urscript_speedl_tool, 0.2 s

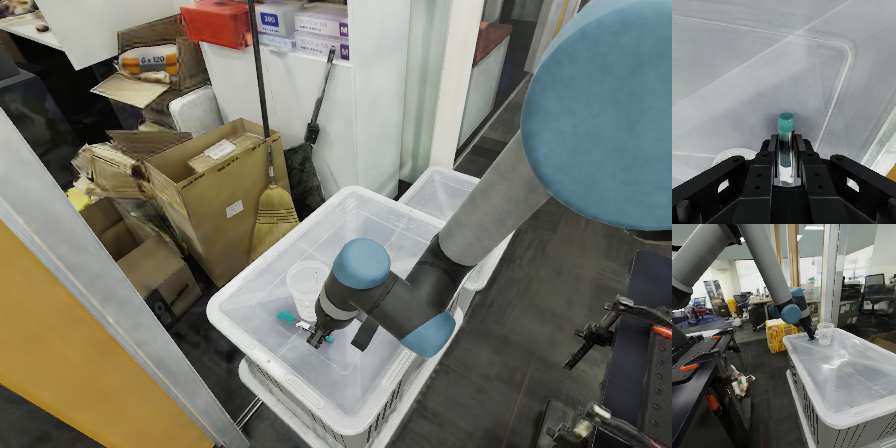R -71 670 389, -30 94 17, -50 0 -86, 14. Camera 702, -4 69 72, 100 6 0

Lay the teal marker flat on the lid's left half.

speedl(in_tool([0.000, 0.000, 0.000, 0.00, 0.00, 0.00]), a=5)
rq_move(244)
